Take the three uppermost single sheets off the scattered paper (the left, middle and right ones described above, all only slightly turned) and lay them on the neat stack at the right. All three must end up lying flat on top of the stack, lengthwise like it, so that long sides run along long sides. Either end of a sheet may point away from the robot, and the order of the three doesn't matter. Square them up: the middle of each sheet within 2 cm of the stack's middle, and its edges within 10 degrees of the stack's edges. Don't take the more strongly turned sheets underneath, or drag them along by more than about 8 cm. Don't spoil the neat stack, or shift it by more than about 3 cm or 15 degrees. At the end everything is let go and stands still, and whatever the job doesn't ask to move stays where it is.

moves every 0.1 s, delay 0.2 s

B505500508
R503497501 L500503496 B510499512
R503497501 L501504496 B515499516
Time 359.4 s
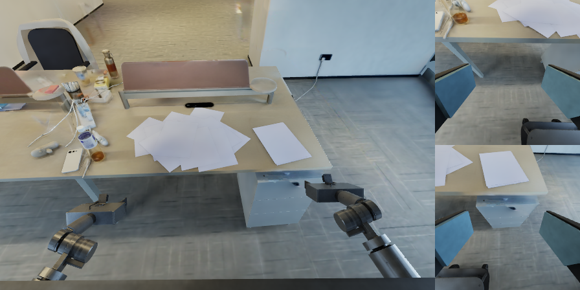C545 R600674365500568573600498501082e607634251 L400685350498567574600499503083e399637233 E500545

R502499501 L501503498 B518498518
R501499501 L500502498 B518498519
R501498501 L500502498 B518498519
R501499501 B518497519
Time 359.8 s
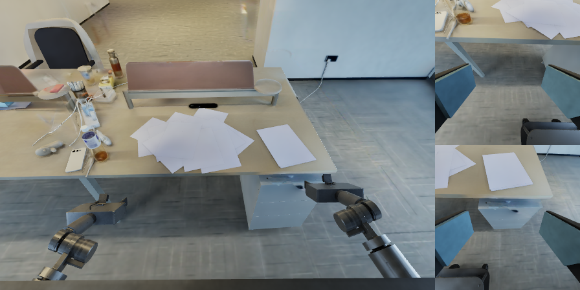C545 R600674370499568573600498503082e608634255 L400684353497567574600499505083e400637235 E500545

B518497519
B519497519
B519497519
B519497519
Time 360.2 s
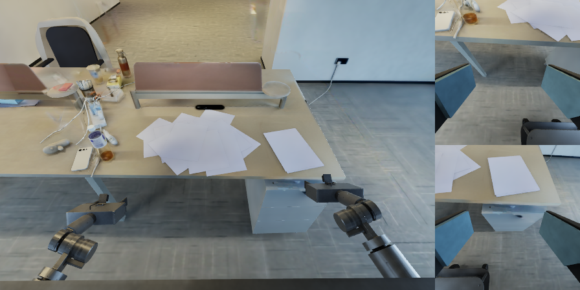C545 R600674369500569573600498502082e607634254 L399684352498567574600499504083e399637234 E500545

B518497519
B518497519
B518497519
B518497519
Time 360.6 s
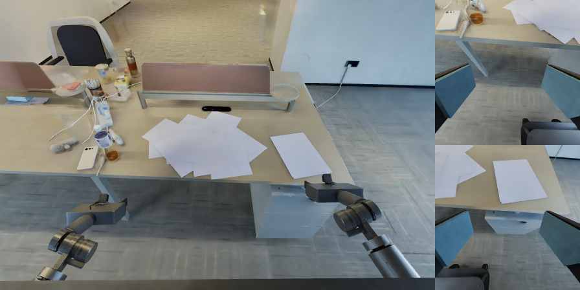C545 R598675371499568573600498502082e606635256 L398686354498567574600499504083e398638236 E500545

B518497519
B518497519
B518497519
B519497519
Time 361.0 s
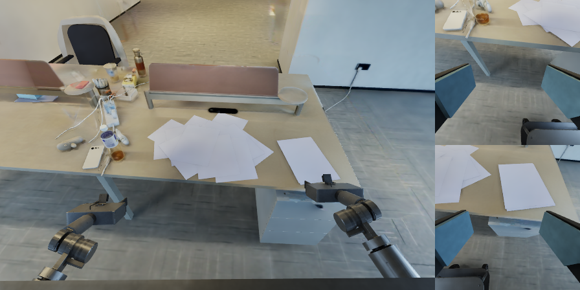C545 R596676368500568573600498502082e602636253 L395686353498567574600499504083e394638235 E500545

B519497519
B519498519
B519498519
B518498519
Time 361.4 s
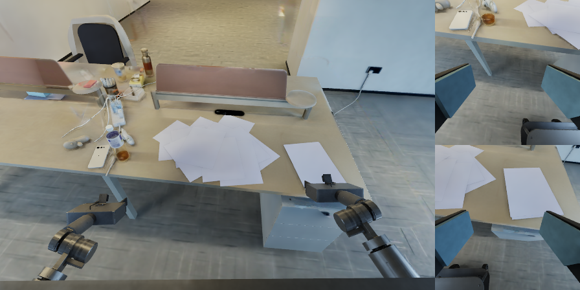C546 R599675366500568573600498502082e606634251 L398685350498567574600499504083e398637233 E500545

B518499519
B518499519
B519500519
B519500519
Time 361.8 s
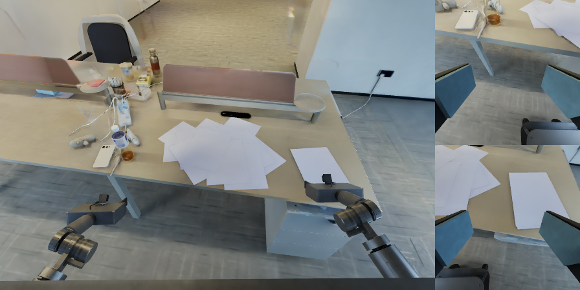C546 R599675370500568573600498502082e606635255 L398685353498567574600499504083e398637236 E500545

B519500519
B519500519
B519501519
B519501519
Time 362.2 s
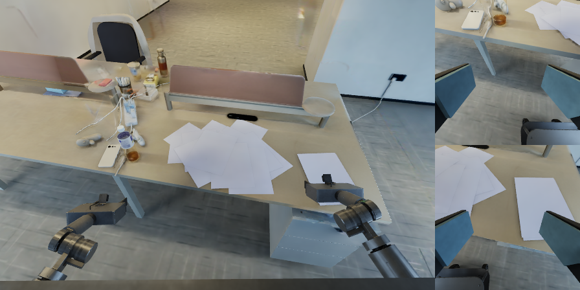C545 R597674370500568573600498502082e604634255 L396684354498567574600499504083e396637237 E500545

B519501519
B519500519
B519500519
B519500519
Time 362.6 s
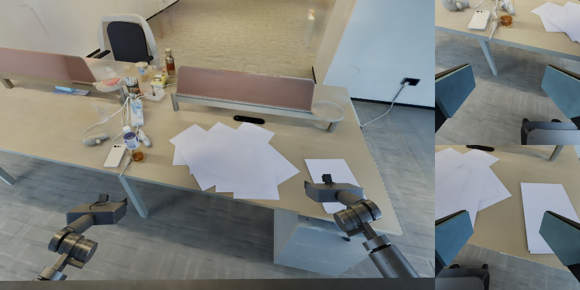C546 R598681369499568573600498503082e606641253 L398691351497567574600499505083e399643233 E500545

B519500519
B519500519
B519501519
B519501519
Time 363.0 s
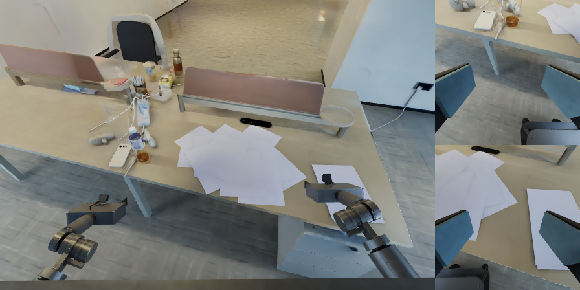C545 R599680372500568573600498502082e606640257 L399690356498567574600499504083e398642239 E500545

B519501519
B519500519
B519500519
B519500519
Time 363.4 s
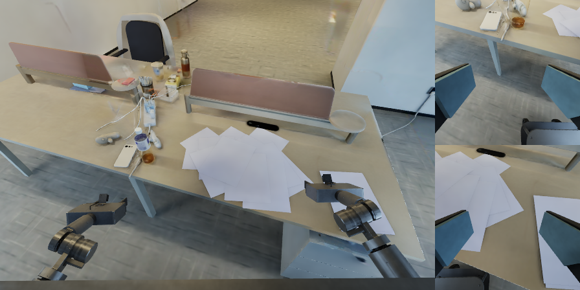C546 R599677371500568573600498501082e605637255 L399687356499567574600499503083e397640239 E500545

B519500519
B519500519
B519500519
B519500519
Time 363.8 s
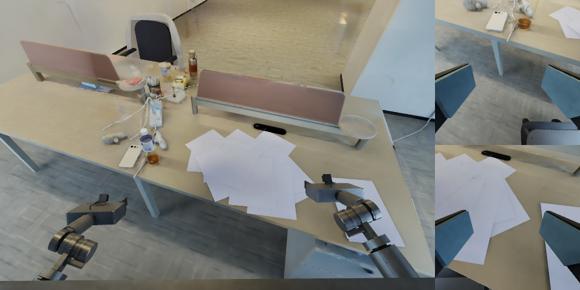C545 R601672369500568573600498502082e607632253 L400683353498567574600499504083e399635236 E500545

B519500519
B519500519
B520500519
B520500519
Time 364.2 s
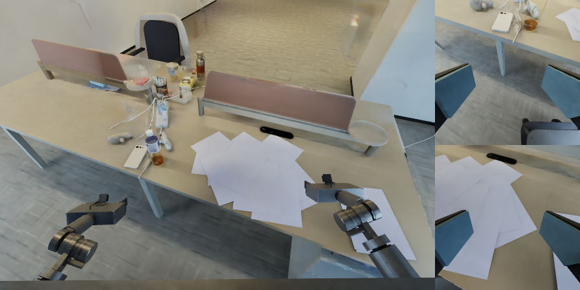C545 R600674371500568573600498502082e606634255 L399684355498567574600499504083e398637237 E500545

B520501519
B519501519
B519500519
B519500519
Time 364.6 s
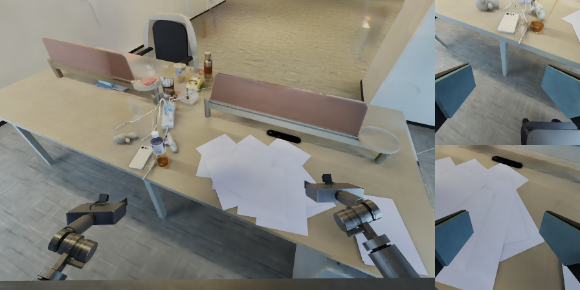C545 R595676373500568573600498502082e602636258 L394686357498567574600499504083e394638239 E500545

B519500519
B520500519
B520500519
B520500519
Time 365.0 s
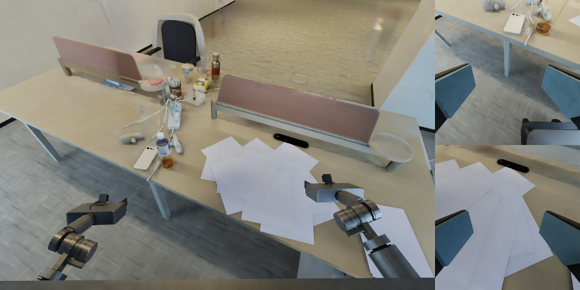C545 R598670368501568573600498501082e604630253 L398681355499567574600499503083e395633237 E500545

B519500519
B519500519
B519500519
B519500519
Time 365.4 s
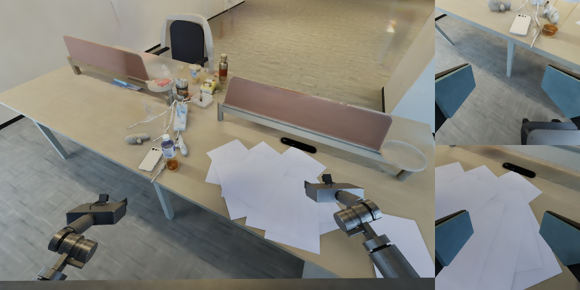C545 R599678369500568573600498502082e605638254 L398688354498567574600499504083e398641236 E500545

B519500519
B520500519
B520500519
B520500519
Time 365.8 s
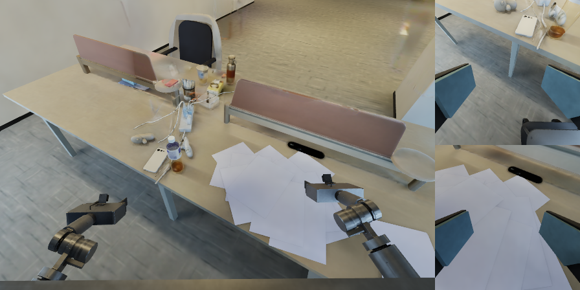C545 R594678365500568573600498502082e602637250 L394688349498567574600499504083e394640231 E500545

B520500519
B519500519
B519500519
B519500519
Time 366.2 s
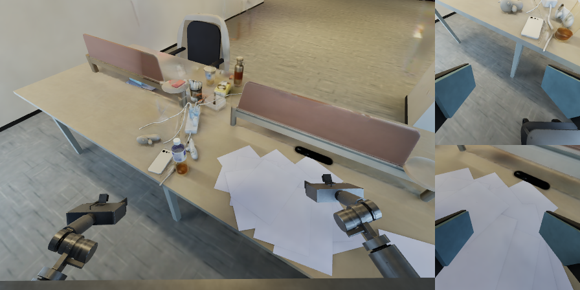C545 R598675371500568573600498502082e605634256 L398685355498567574600499504083e397637237 E500545

B519500519
B520500519
B520500519
B520500519
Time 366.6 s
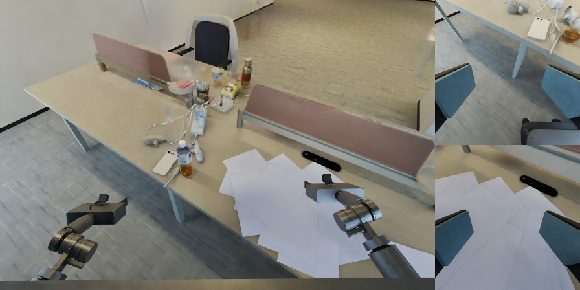C545 R599676372499568573600498503082e607636257 L399687355497567574600499505083e399639237 E500545

B520500519
B519500519
B519500519
B514500514
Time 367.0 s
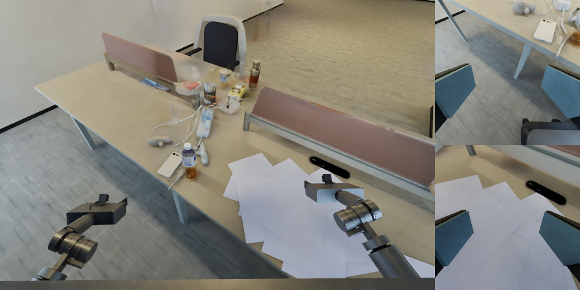C545 R599674370499568573600498503082e606634255 L398684353498567574600499505083e399637235 E500545

B510500509
B505500505
hold
hold
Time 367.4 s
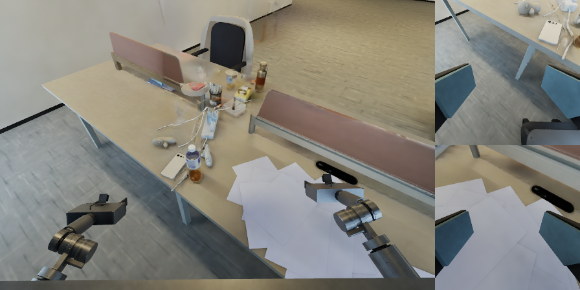C544 R604672370500568573600498501082e610632254 L403682355499567574600499503083e402635238 E500545

hold
hold
R500500500500516517460
R500500500501532535460
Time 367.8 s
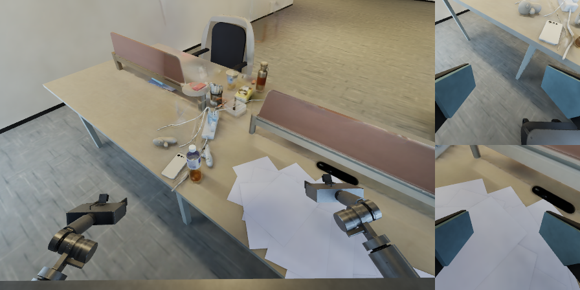C544 R604672369501568573600498501082e607632254 L403682355499567574600499503083e402635238 E500545

R498500500501536539460e468502501
R498500500501536539477e470500503
R499499501501535538490
R498500500501535538500
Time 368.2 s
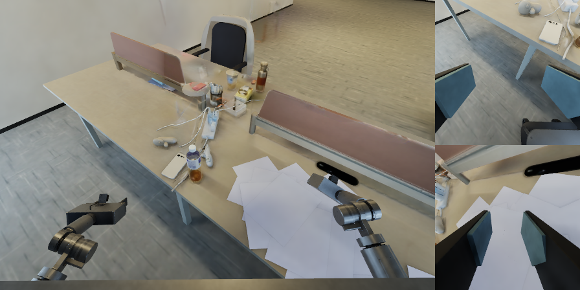C544 R604672369501568573578545457032e598632254 L403682355499567574600499503083e402635238 E500545

R498500500501535538500
R498499500501535538500e480496506
R498499501501536539500e485496505
R500500500501535538500
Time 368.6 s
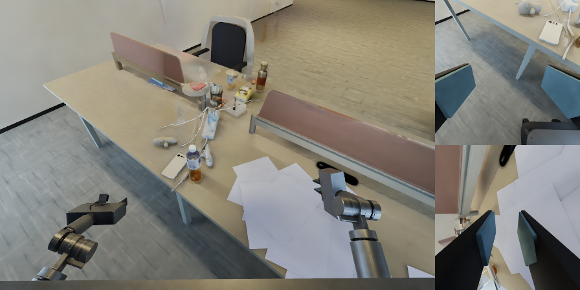C544 R604671370501568573496573432026e582630258 L403682355499567574600499503083e402635238 E500545

R499499501501535538500
R498499501501535538500
R498499501501535538500e500500500
R500500500501535538500
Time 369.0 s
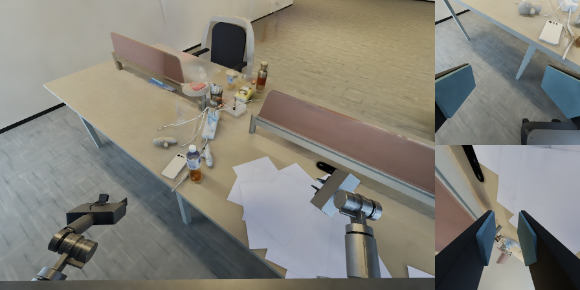C544 R604671370500568573424548456026e574628261 L403682355499567574600499503083e402635238 E500545

R501500500501535537500
R499500500501535537500e503501498
R499500500501535537500
R501501500500535537500
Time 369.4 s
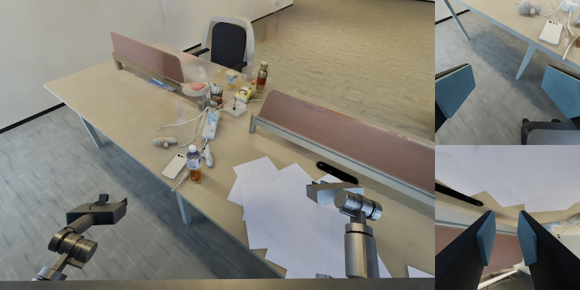C544 R604671370501568573400498503026e574627261 L403682355499567574600499503083e402635238 E500545

R500500500500518521500
R500499500501502503500e504502498
hold
hold
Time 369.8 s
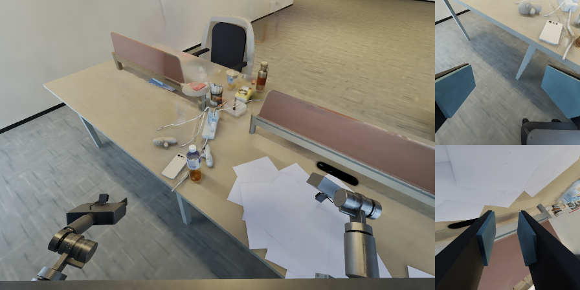C544 R604671370500568573416460538026e574627261 L403682355499567574600499503083e402635238 E500545

hold
hold
R497502500498500501500e501499502
R490508500494500502500e502498507
R484516499490501504500e504497511
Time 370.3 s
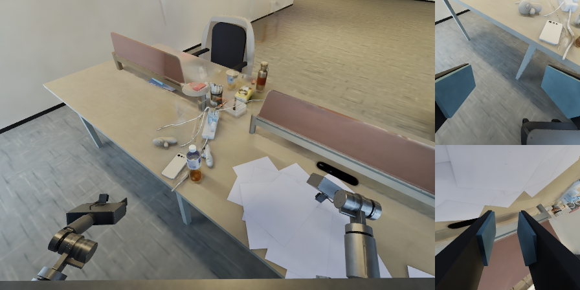C544 R604672369500569572417460538026e575627262 L403682355499567574600499503083e402635238 E500545

R481520496485502505500e507496515
R483522491482503503500e509495518
R490521488481506500500e509494519
R497518483480508498500e509493521
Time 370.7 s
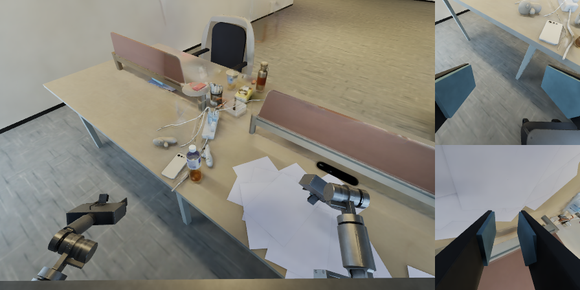C544 R596681367497583555420465550026e577626267 L403682355499567574600499503083e402635238 E500545

R505513481481510495500e509492520
R512509481483511493500e508492519
R515503483486510492500e507492516
R514499487491509492500e505494512
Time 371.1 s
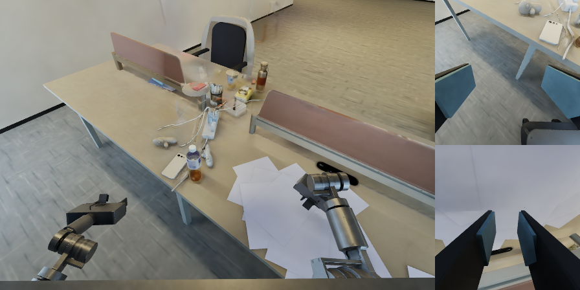C544 R598688358510596527428488569026e580623275 L403682355499567574600499503083e402635238 E500545

R510499493495505495500e503497506
R504500498e502499503
hold
hold
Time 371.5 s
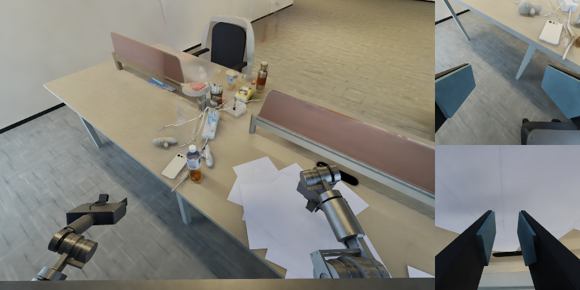C544 R602687354519597517434500575026e582621279 L403682355499567574600499503083e402635238 E500545

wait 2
R500509502e504501499
R502530503501499500500e513503500
R506544500e519504499
R508536495e515502500
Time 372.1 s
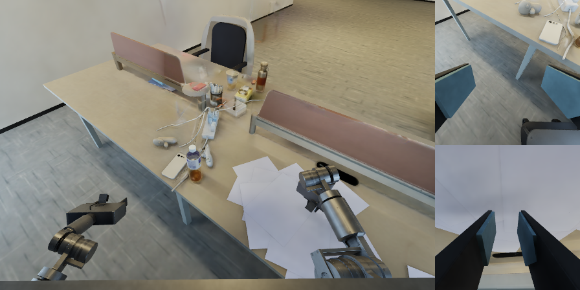C544 R602693356519596519433499574026e584621279 L403682355499567574600499503083e402635238 E500545

R506515496e507500501
R501503499
hold
hold
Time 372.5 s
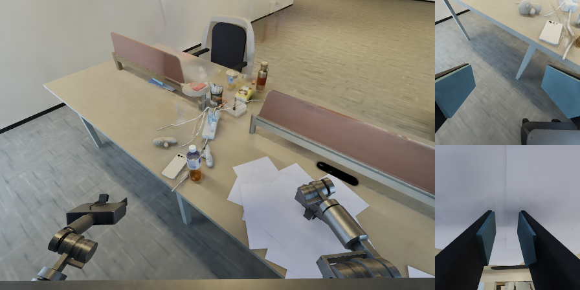C544 R604703354519597517433500575026e589622279 L403682355499567574600499503083e402635238 E500545

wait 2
R500502500
R499502501499500500500
R499502500
R500502501
R500502500
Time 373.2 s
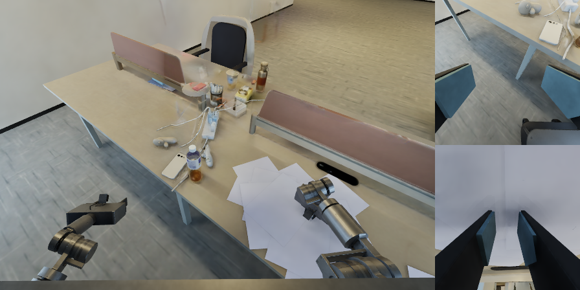C544 R604703354519597517433500575026e589622279 L403682355499567574600499503083e402635238 E500545

R500502500500501500500
R499502500e507499503
R499502500e508499502
R502502500
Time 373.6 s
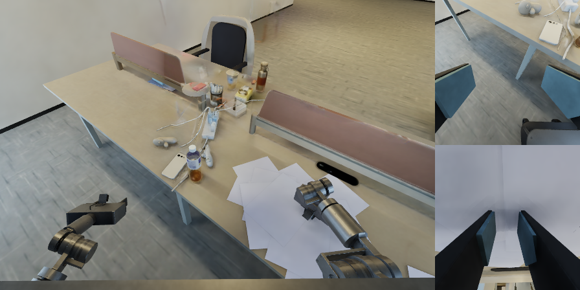C544 R603704355519597517434500575026e589622280 L403682355499567574600499503083e402635238 E500545

R501502500
R501502500
R500502500
R500503500
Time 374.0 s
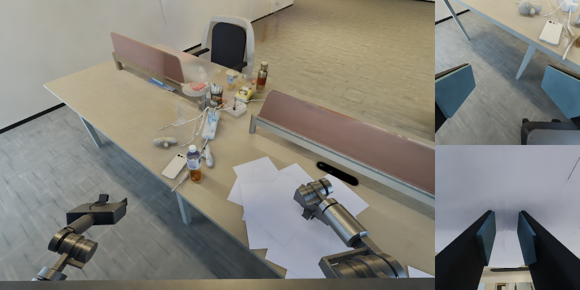C544 R603705355519597517434500575026e591622280 L403682355499567574600499503083e402635238 E500545

R500503500
R500500500
R500500500
hold
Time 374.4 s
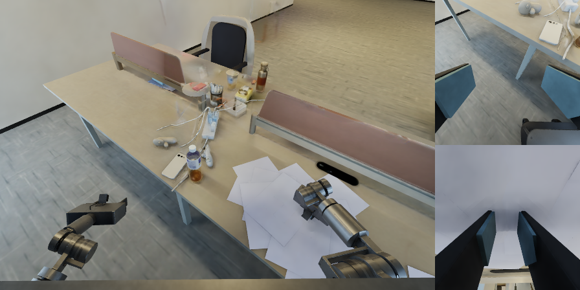C544 R603706355519597517434500575026e591621281 L403682355499567574600499503083e402635238 E500545

hold
hold
R500500500500500500474
R500500500500500500474
R500500500500500500490
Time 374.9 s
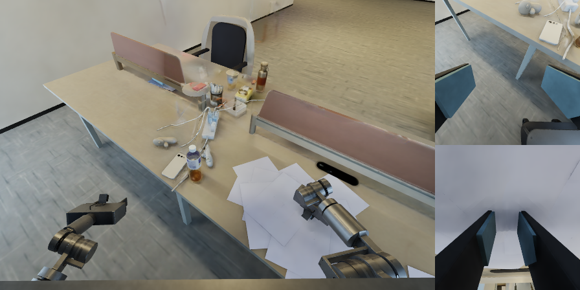C544 R604705355520597517434500575010e591621281 L403682355499567574600499503083e402635238 E500545

R500500500500500500492
R500500500500500500492
R500500500500500500492
hold
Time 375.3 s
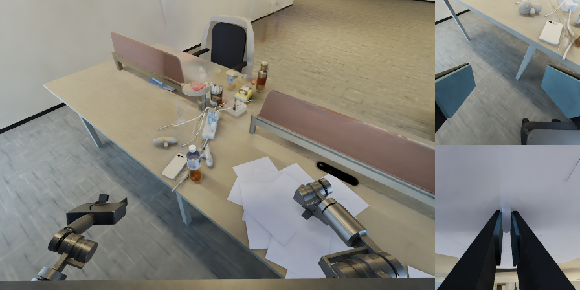C544 R604706355520597517434500575008e591621281 L403682355499567574600499503083e402635238 E500545

hold
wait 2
R502492497
R505484493
R509479489
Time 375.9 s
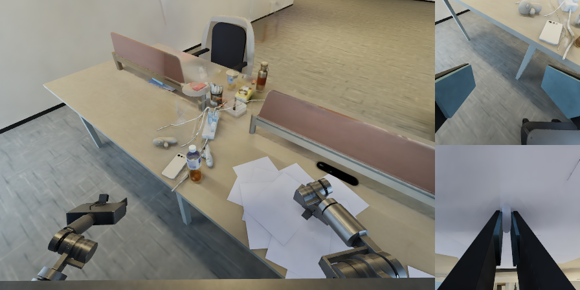C544 R604704355520597517434500575008e591622279 L403682355499567574600499503083e402635238 E500545

R512475486500499500492
R519475478500497500492
R524475471500495500492e521514471
R527475468500495500492e525513470
